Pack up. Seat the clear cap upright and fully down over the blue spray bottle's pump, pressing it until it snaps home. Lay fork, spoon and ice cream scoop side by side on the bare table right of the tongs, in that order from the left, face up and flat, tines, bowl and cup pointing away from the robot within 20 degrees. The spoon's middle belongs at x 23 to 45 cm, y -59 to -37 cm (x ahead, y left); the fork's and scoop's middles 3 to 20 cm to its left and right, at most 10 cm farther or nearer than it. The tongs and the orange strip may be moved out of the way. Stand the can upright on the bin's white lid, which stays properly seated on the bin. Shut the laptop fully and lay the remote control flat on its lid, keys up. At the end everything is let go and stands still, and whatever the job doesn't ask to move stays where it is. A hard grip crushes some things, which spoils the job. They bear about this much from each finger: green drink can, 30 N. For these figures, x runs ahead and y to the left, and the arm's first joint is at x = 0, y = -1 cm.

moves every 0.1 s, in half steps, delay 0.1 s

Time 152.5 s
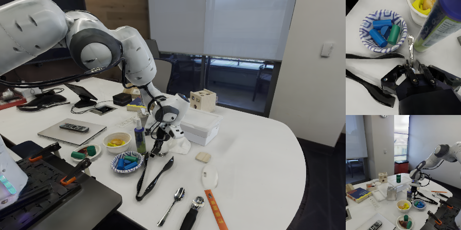C526 R466655449453588502505501600027e441511385

R502498501500500500473
R503498503502500501483
R501500503500500500488
R502500501500500500488
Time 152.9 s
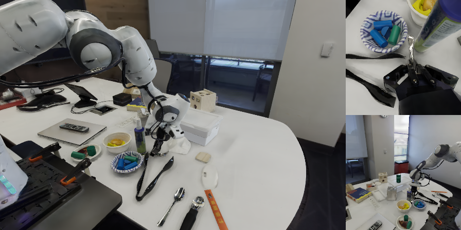C526 R466654449453588502505501600013e441511385

R502500501500498500488
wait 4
R503494497
R509486495
R515476491
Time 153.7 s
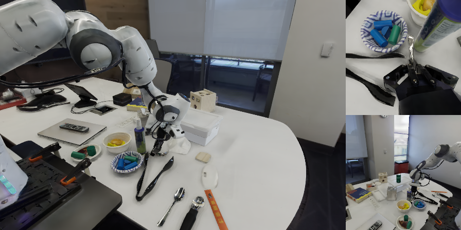C526 R467654449453588501504501600013e441511384

R521468487
R526458485
R529450484
R529446484
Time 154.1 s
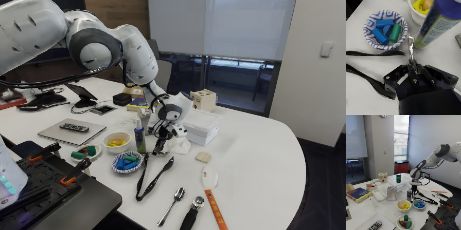C526 R470652449453588502504500600013e441511384

R528446486
R518458488
R508472492
R499482493
